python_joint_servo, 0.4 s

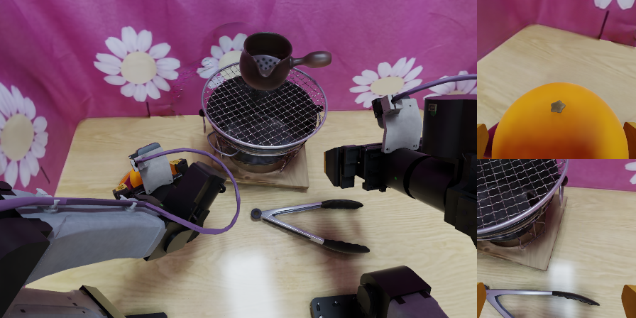R joints 6 34 44 -50 1 1, 214 -208 215, 76 7 -65, 9 -100 0, 92. L joints -42 81 22 4 -62 -49, 279 172 76, 80 47 -39, 49 -87 -3, 92. Camera -49 44 585, 58 -10 -81, -9 -99 6
right.servo_j([0.110, 0.599, 0.772, -0.874, 0.017, 0.013])
right.gripper.move(0.092)
left.servo_j([-0.737, 1.414, 0.388, 0.075, -1.076, -0.858])
left.gripper.move(0.092)

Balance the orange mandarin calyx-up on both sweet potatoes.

right.gripper.move(0.093)
left.servo_j([-0.864, 1.328, 0.508, -0.506, -1.148, -1.225])
left.gripper.move(0.093)
